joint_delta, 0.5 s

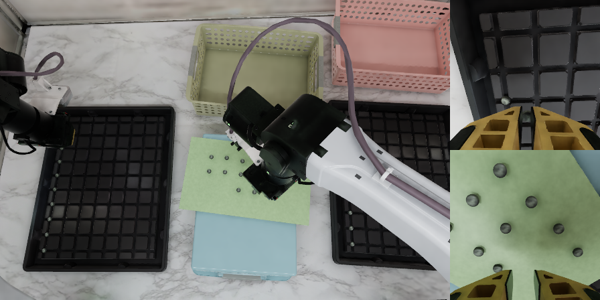R joints 44 113 98 -76 1 3, 276 -53 119, 1 -2 -100, 64 -77 2, 18. L joints 13 115 87 -55 1 18, 395 388 57, 11 0 -99, -10 -99 -1, 7. Camera 145 32 694, 32 0 -95, -3 -100 -1

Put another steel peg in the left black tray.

R523488479508491502501 L519525517555518489495
